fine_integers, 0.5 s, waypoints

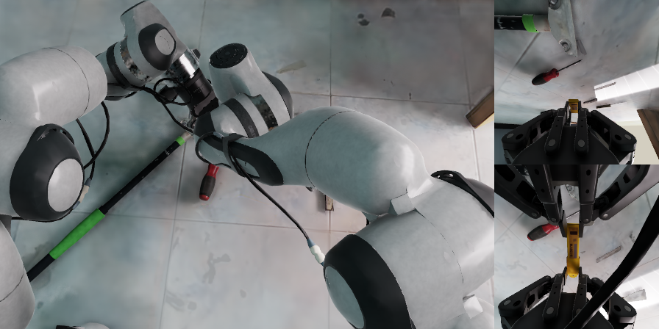R 472 -41 115, -13 -17 -98, 80 -60 0, 27. L 529 35 120, -43 -56 -70, 80 -61 0, 22. Camera 75 -49 1090, 36 3 -93, 8 -100 0
47235,-4085,11470,27192,13510,-2938,2730,52940,3489,11987,23502,11643,-9807,2227

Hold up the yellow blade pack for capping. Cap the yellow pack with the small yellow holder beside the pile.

49387,-985,12504,27557,13681,-1805,25,52322,2864,11747,23634,11481,-9948,29
